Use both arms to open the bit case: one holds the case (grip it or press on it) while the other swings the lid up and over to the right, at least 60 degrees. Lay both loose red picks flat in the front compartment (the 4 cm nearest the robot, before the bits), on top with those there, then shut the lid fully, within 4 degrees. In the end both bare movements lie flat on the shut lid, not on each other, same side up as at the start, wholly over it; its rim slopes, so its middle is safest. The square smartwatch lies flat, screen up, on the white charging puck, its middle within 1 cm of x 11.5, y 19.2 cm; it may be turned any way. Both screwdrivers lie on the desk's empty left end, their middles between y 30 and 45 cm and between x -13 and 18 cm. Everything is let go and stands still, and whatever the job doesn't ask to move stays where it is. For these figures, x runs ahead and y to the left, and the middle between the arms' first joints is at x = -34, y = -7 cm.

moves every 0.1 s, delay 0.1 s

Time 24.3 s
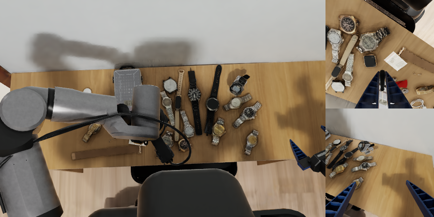C576 R609725286468559575592501539101e596696181 L490746292501600500419500441010e433647282

L445507516498478498490e454500481
L433508514498474499490e449500475
L424508509498472500490e448499468
L418509503499471500490e449497462
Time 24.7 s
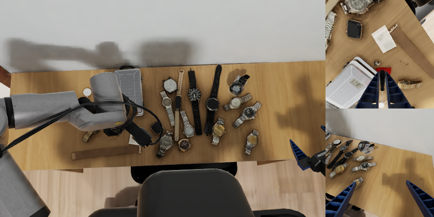C576 R609725286468559575592501539101e596696181 L468748299504600499441501419010e415646274

L415508496499471501490e452495456
L415506487499472501490e458493454
L420504482499473502490e466491454
L428503478499476503490e474491457
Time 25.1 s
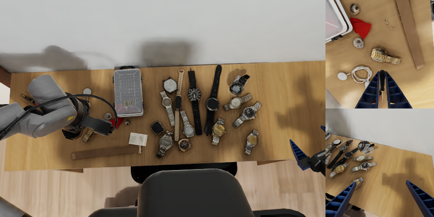C576 R609725286468559575592501539101e596696181 L434750297503600500478500403010e397644257

L441501479500481502490e481491463
L454500481500485502490e487492471
L473500487500491502490e493495483
L490501494500496501490e497499493
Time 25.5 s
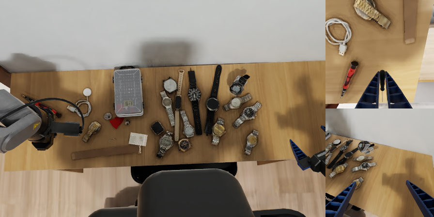C576 R609725286468559575592501539101e596696181 L412750290500600500502500400010e390641244

L498501498
hold
hold
hold
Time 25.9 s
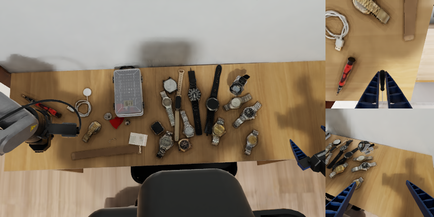C576 R609725286468559575592501539101e596696181 L411750289500600500505500400010e390642243

L499513500e501506505
L499537500e504518515
L500545497e505523518
L500527494e503514510
L500508497
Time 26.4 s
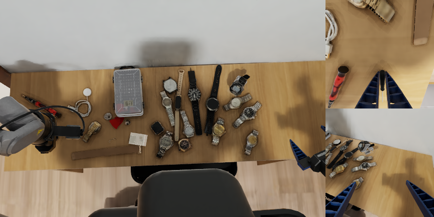C576 R609725286468559575592501539101e596696181 L411762289500600501504501400010e391646247

hold
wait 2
L499501500499500500514
L499501500499500500509
L500500500500500500507
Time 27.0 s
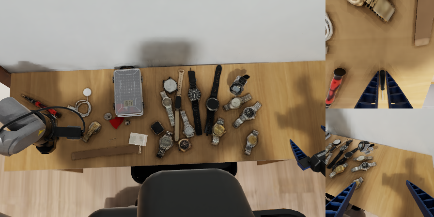C576 R609725286468559575592501539101e596696181 L411763289500600500505500400016e391647248

hold
hold
hold
L499494500
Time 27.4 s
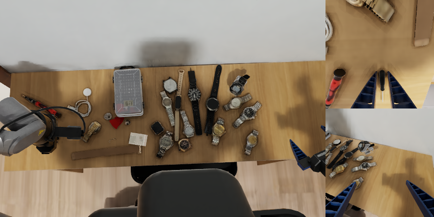C576 R609725286468559575592501539101e596696181 L411763289500600500504500400019e391647247

L499488500
L501484501
L502484502
L502484502500501499525
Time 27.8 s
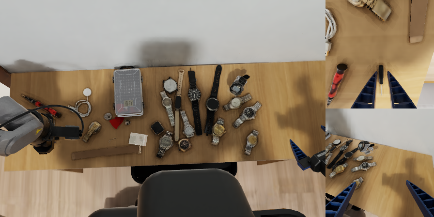C576 R609725286468559575592501539101e596696181 L410759288499600500505500400019e390645246

L501484502500501499525
L501484503501500500515
L502484502
L502484502
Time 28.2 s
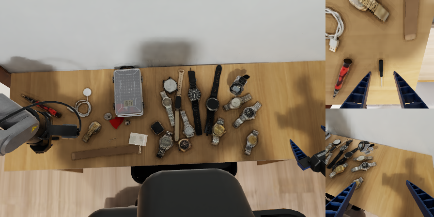C576 R609725286468559575592501539101e596696181 L410753288500600499504499400044e390642243

L501490502
L501496502
L502499501
L502499501
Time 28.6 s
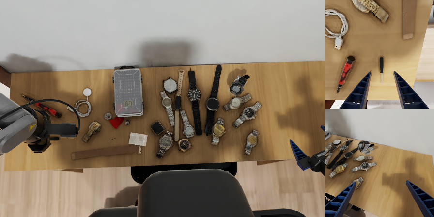C576 R609725286468559575592501539101e596696181 L410750288500600500504500400044e389641242

hold
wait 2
L504500502500501500500e501501503
L516501509500505499500e504504512
L533502517500511498500e510508524
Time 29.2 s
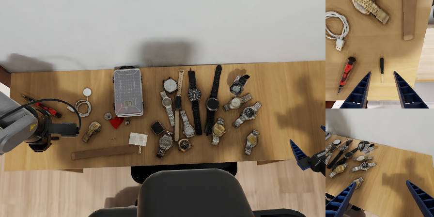C576 R609725286468559575592501539101e596696181 L412750289500600500503500400044e390641244

L549502524500516498500e517511536
L563501527500520499500e525512544
L574499527500524499500e533513549
L582497524501526499500e541512549
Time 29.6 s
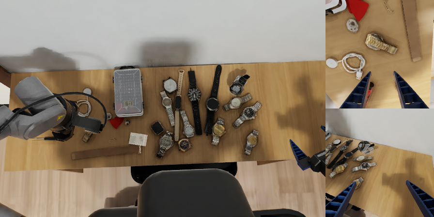C576 R609725286468559575592501539101e596696181 L433750298502600499479499402044e398645258

L587495517501526499500e548511546
L588494509501527500500e554509542
L585493501501526500500e557507536
L578493494502524501500e556506528
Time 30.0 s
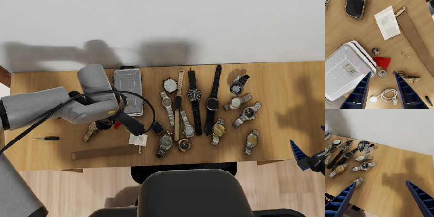C576 R609725286468559575592501539101e596696181 L468748303502600498445500417044e417649276

L568493489502522501500e552504521
L556494487501518501500e545503514
L541496489501513501500e535502509
L525498493501508500500e521501505
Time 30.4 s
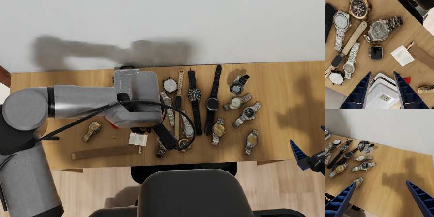C576 R609725286468559575592501539101e596696181 L494746299500600499424500435044e436651284

L509499498501503500500e508500502
hold
hold
hold
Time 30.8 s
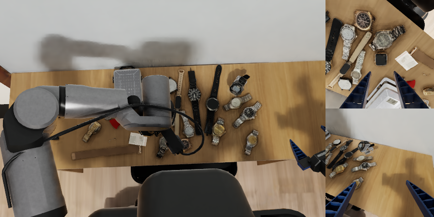C576 R609725286468559575592501539101e596696181 L498746297500600500421500439044e441652285

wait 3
L501518501e504511501
L502552502e511532501
L498563498e512539500
L496537495e506523499
L498510498
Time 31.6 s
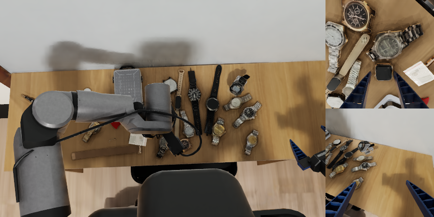C576 R609725286468559575592501539101e596696181 L499762298500600500421501439044e443661285

hold
hold
hold
L499501500500501500480
L499501500500501500480
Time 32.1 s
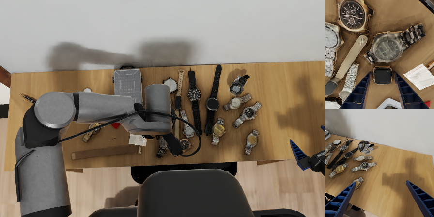C576 R609725286468559575592501539101e596696181 L498763298500600500421500439040e444662285

L499501500499500500488
L499501500499500500491
L499501500500499501491
L499501500500500501491
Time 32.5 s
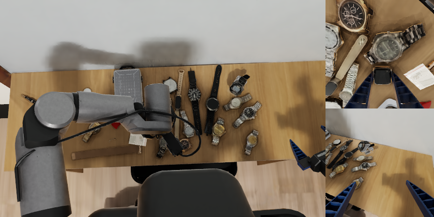C576 R609725286468559575592501539101e596696181 L498763298500600500421500439034e444662285

L499495499
L499489499
L500484500
L502482501
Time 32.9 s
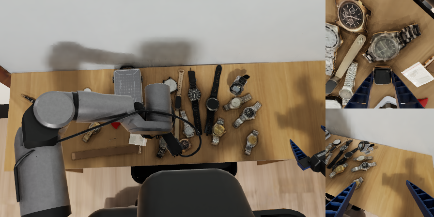C576 R609725286468559575592501539101e596696181 L498761298499600500420499440034e443660285

L502483501
L501484501
L501484501
L501483500
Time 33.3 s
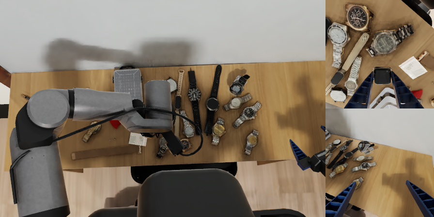C576 R609725286468559575592501539101e596696181 L498755298499600500420499439034e442657285

L502483500
L501483501
L501483501
L501484500
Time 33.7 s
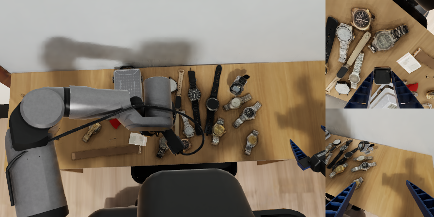C576 R609725286468559575592501539101e596696181 L498749298499600500421499439034e442653285

L502490500e500488500
L501495500e501491500
hold
hold
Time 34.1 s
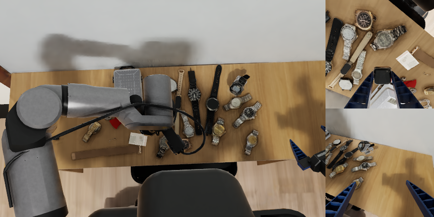C576 R609725286468559575592501539101e596696181 L498746298500600500420500439034e441650285

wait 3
L495501507500498500490e495500499
L478503523499493500490e485501497
L453505543499487500490e472502494
L428507556499482500490e462503490
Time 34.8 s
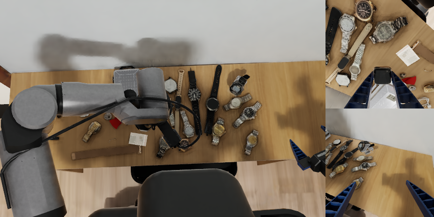C576 R609725286468559575592501539101e596696181 L492746304500600499424499435034e437650284

L408507558499479500490e458504486
L396506551500478500490e458504484
L396504539501480501490e463503483
L410502525501484501490e471502485
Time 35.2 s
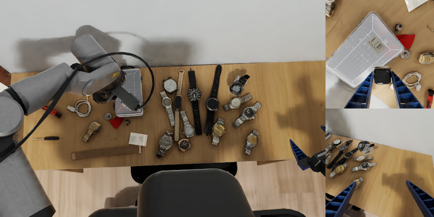C576 R609725286468559575592501539101e596696181 L456748325501600499443499418034e422651279

L442501512501490500490e482501490
L475501504501495500490e493500495
L496501501
hold
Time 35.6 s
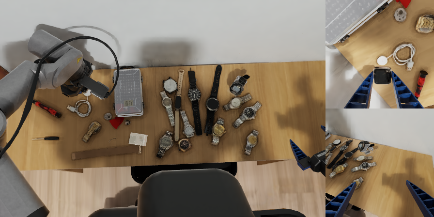C576 R609725286468559575592501539101e596696181 L436748330500600500454500411034e415652275

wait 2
L500513500e504508503
L500537500e509523505
L498546497e510528505
L498528495e506517503
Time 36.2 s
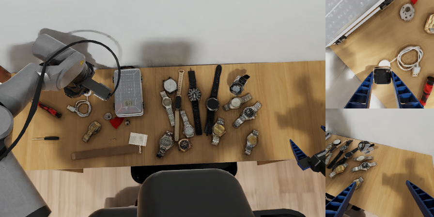C576 R609725286468559575592501539101e596696181 L436757331501600501454501411034e416655276

L498507499
hold
hold
hold
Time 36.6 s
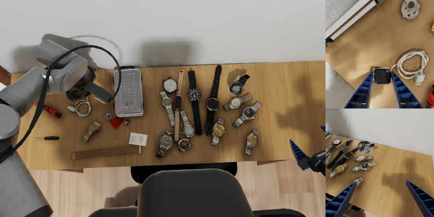C576 R609725286468559575592501539101e596696181 L436761330500600500454500411034e417659276

hold
L500500500500500500514
L500500500500500500512
L500500500500500500508
hold
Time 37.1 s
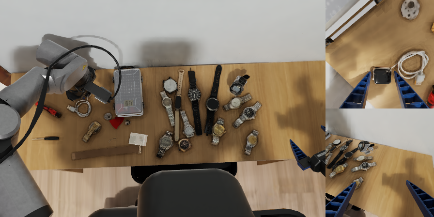C576 R609725286468559575592501539101e596696181 L436761330500600500454500411045e417658276

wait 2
L500494500
L500488500
L500484501
L501484500
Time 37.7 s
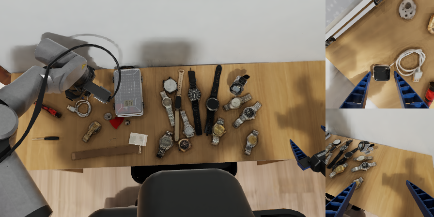C576 R609725286468559575592501539101e596696181 L435758330500600500454500411045e417657276

L501484500
L501484500
L501484501
L501484500
